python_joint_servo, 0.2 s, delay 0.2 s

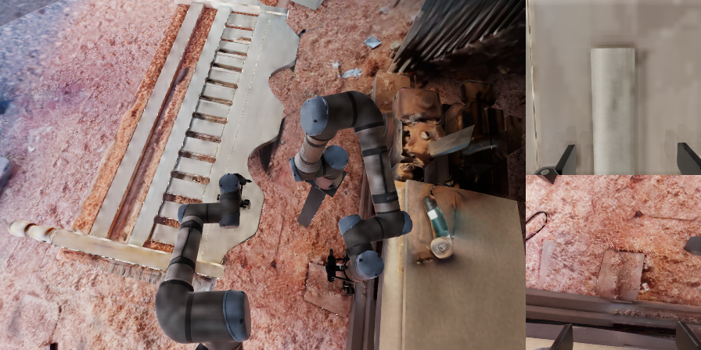R joints 47 -93 -110 -67 90 109, -257 -81 248, 1 0 -100, 46 -89 0, 88. L joints -144 -121 -91 -56 91 13, 284 -104 146, 5 -3 -100, -93 -38 -3, 87. Camera -63 185 1407, 23 -36 -90, -84 -55 0
right.servo_j([0.813, -1.625, -1.921, -1.167, 1.569, 1.904])
right.gripper.move(0.088)
left.servo_j([-2.521, -2.106, -1.582, -0.979, 1.595, 0.231])
left.gripper.move(0.087)

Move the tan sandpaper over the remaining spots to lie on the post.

right.gripper.move(0.087)
left.servo_j([-2.506, -2.141, -1.586, -0.944, 1.597, 0.249])
